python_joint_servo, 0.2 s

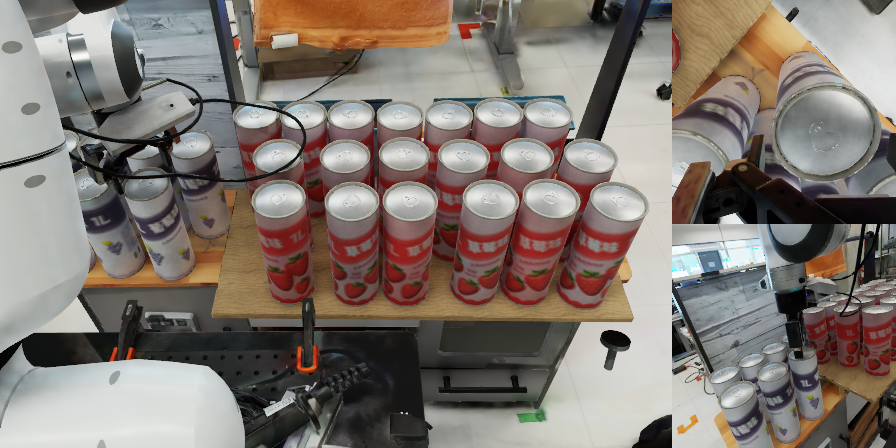R joints 8 28 9 -118 -8 147 -23, 566 171 228, 0 0 -100, -71 70 0, 88. Camera -131 -209 908, 66 6 -75, 5 -100 -4
arm.servo_j([0.140, 0.495, 0.150, -2.060, -0.142, 2.564, -0.404])
arm.gripper.move(0.088)

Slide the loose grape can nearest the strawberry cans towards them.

arm.servo_j([0.141, 0.508, 0.150, -2.057, -0.143, 2.571, -0.403])
